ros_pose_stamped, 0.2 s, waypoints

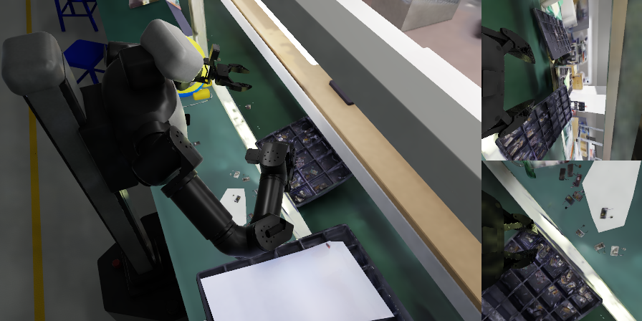R 439 -150 93, 28 6 -96, 59 77 22, 39. L 485 329 226, 92 -28 -26, -29 -96 -2, 92. Camera -16 -780 1175, 23 58 -78, 93 -37 0
right_pose: {position: {x: 0.4386, y: -0.1496, z: 0.0927}, orientation: {x: 0.328, y: 0.933, z: 0.075, w: 0.125}}
right_gripper: {position: 0.0391}
left_pose: {position: {x: 0.4846, y: 0.3289, z: 0.2255}, orientation: {x: 0.783, y: -0.125, z: 0.603, w: 0.081}}
left_gripper: {position: 0.0924}

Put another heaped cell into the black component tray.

right_pose: {position: {x: 0.3798, y: -0.1678, z: 0.0792}, orientation: {x: 0.233, y: 0.968, z: 0.052, w: 0.083}}
right_gripper: {position: 0.0408}
